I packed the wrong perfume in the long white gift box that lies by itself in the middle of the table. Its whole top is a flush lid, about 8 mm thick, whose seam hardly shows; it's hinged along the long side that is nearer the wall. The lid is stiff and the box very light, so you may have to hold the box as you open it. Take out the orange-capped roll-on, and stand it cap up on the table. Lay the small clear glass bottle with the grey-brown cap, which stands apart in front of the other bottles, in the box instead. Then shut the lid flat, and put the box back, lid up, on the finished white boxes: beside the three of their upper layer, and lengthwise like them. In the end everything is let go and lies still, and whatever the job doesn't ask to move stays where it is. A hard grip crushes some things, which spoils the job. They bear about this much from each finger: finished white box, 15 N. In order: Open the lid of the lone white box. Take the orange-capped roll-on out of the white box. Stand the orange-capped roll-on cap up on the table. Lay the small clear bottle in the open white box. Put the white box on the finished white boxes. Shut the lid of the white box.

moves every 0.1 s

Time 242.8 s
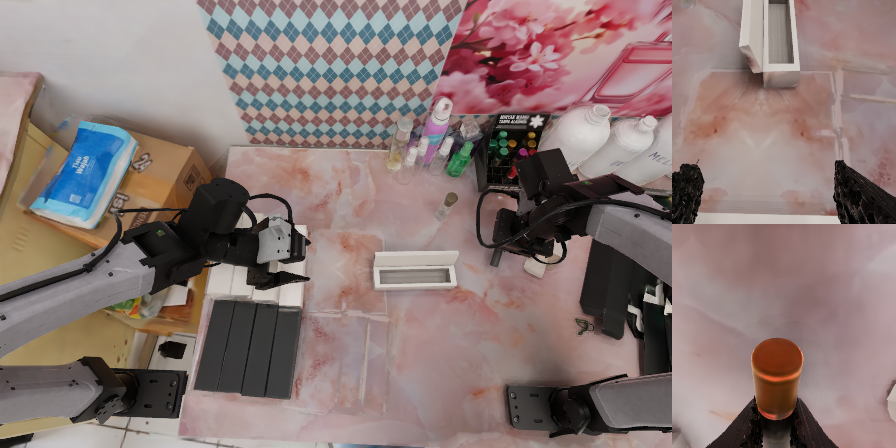C568 R580672308494599510596508472016 L485653295580560499500499400065

R505472535535491493500
R504473535535491493500
R504473536536491493500
R503472538537491493500
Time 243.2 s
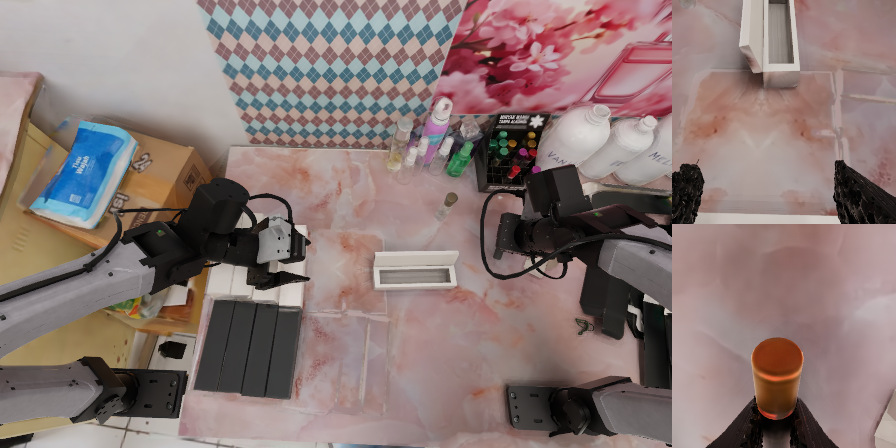C568 R582671311497595532598510481016 L485653295580560499500499400065

R502471539538491494500
R502469540539492494500
R501467541540492494500
R500465541541492494500
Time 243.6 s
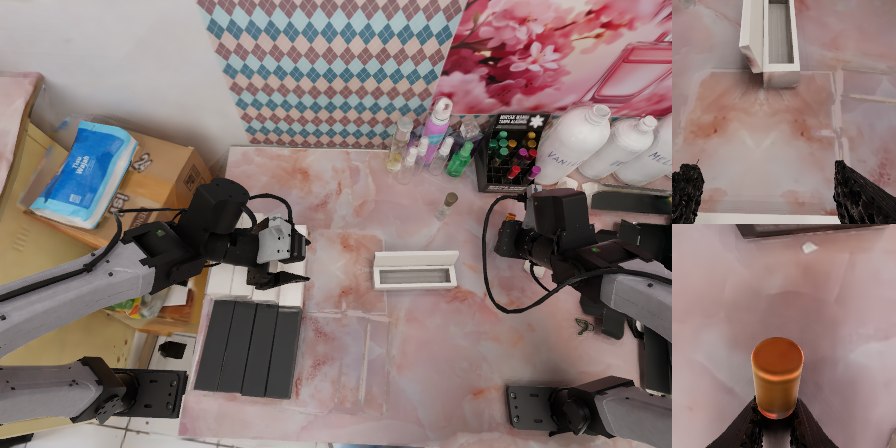C568 R583672315497584554599509490016 L485653295580560499500499400065

R499463542542492494500
R499460542543493494500
R499459541543493494500
R499460539542494494500
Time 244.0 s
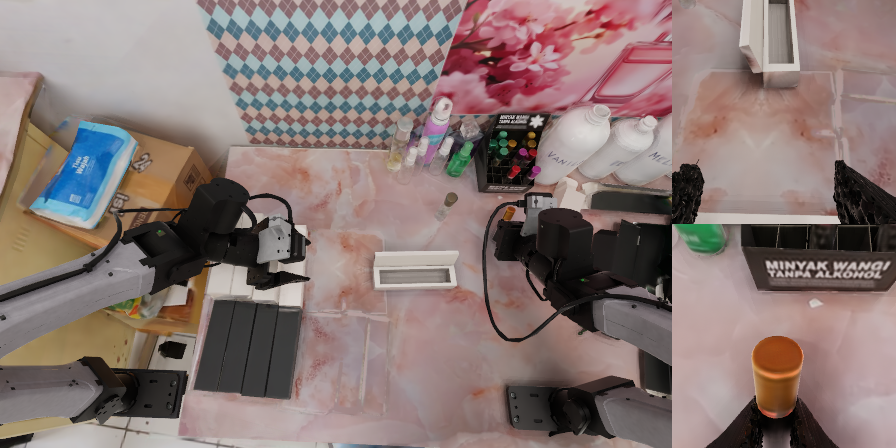C568 R583672320495567574600507500016 L485653295580560499500499400065

R500461538542494494500
R501464534538495495500
R502467528534496496500
R503473522526498497500
